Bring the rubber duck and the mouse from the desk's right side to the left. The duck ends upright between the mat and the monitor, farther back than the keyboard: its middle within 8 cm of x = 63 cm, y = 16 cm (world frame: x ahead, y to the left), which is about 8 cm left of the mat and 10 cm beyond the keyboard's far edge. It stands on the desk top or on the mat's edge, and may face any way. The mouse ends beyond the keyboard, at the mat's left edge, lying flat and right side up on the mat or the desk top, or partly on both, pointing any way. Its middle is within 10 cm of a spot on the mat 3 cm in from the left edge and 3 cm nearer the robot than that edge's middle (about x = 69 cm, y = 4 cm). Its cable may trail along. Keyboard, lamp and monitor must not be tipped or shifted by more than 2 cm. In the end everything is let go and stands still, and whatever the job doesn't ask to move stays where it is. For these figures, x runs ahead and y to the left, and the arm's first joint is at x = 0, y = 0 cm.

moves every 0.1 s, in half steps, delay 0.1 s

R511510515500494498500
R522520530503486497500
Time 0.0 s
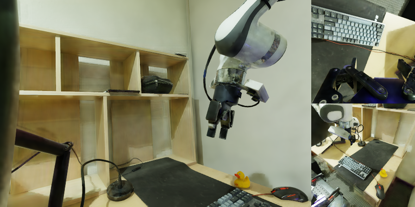C497 R544526367471596498433478429087e612423268

R537534550504476493500
R549544570506470491500
R548542575506470491500
R548546582507468489500
R547546586507466489500
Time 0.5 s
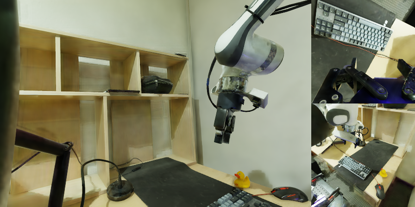C497 R552533374474597496443481420087e608423274

R547546587509466490500
R548548590509464490500
R550548590509464490500
R549548588507464489500
R548548590507466489500
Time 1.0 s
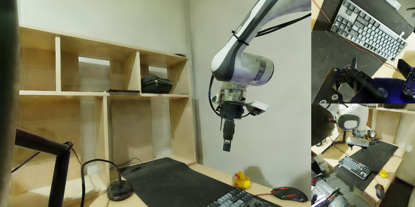C497 R561542387481598495460488409087e600424286

R548550590506466491500
R548548590506466491500
R550550592508466492500
R552550593508466492500
R550550592508466494500
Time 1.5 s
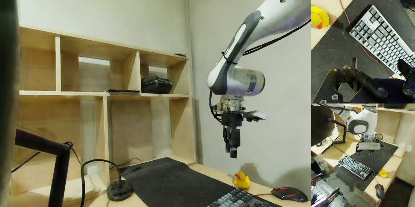C497 R571551399489599495479493403087e592428299

R552550593506466493500
R552550593506464493500
R550550592506466493500
R548550592508466494500
R545552593508464494500
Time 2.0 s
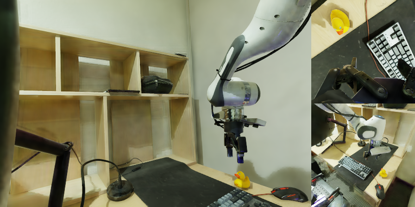C497 R581560412496600496499496400087e586435311

R544550591508464494500
R528536571505474497500
R525534566504482499500
R520528560504486501500
R518526560503488503500
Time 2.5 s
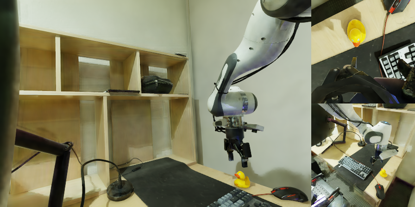C497 R588567422501600498513498401087e584441320

R519524556503490503500
R515522549503492503500
R509514539503494503500
R504512534503496505500
R502510533503496505500
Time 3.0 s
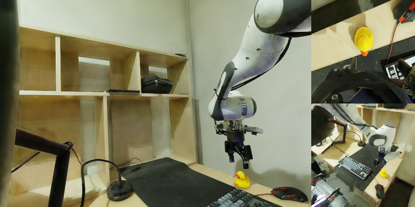C497 R592571428503600498517498401087e583446325

R503508532503496505500
R505510532503496505500
R505510532502498507500
R503510530502498507500
R500508525502498507500
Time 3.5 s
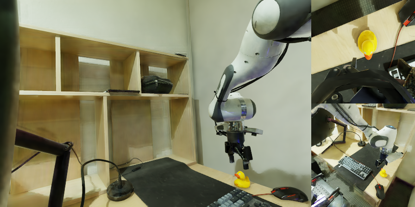C497 R594572431502600499517499402087e583448327

R497504520
R494502517
R494500517
R494500515
R497500514
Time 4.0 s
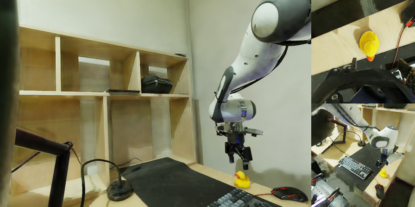C497 R594573432501600500518499402087e584449329

R500500508
R499500504
hold
hold
hold
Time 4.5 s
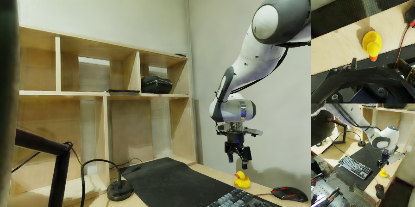C497 R594573433499600500518500402087e585450330

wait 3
R512514501499498498500
R522528503499496498500
R532554506499494498500
R535570508500492500500
R528564511502492500500
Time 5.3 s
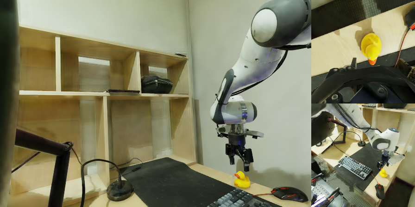C497 R597578433500600499521499402087e585452331

R516560510
R505550512
R499544512
R497538512
R500530510
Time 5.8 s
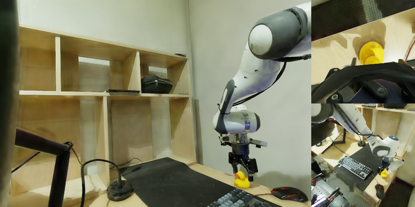C497 R599588433500600499523499403087e586457336

R502524509
R502522509
R502520509
R502520509
R502520509
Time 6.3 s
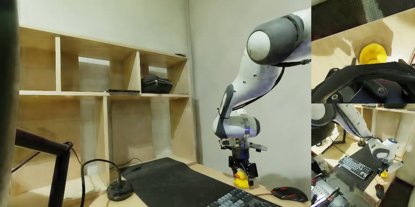C497 R599592433500600499523499403087e585459337

R502516509
R500510508
R500504508
R500502508
R501500506
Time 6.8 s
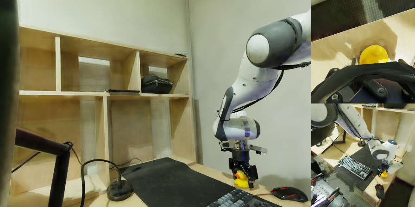C497 R599594433500600499523499403087e585460338

R501500506
R501502504
hold
hold
hold
